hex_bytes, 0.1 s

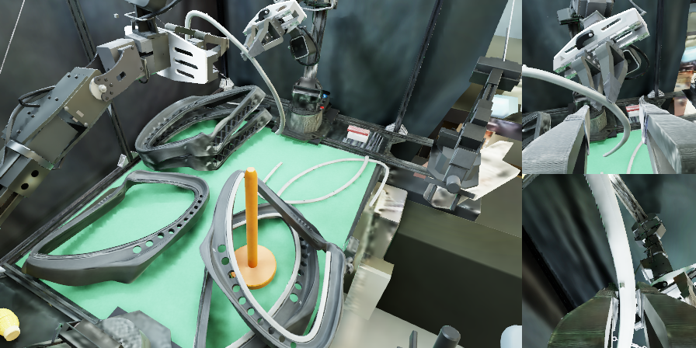R -22 259 623, -44 44 -78, 60 -51 -62, 11. L -74 199 529, 56 4 83, 83 2 -56, 33. Camera 723, 0 68 73, 100 -1 0

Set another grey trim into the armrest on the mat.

77C84D7F179E7997C2FFF800800800800800800932
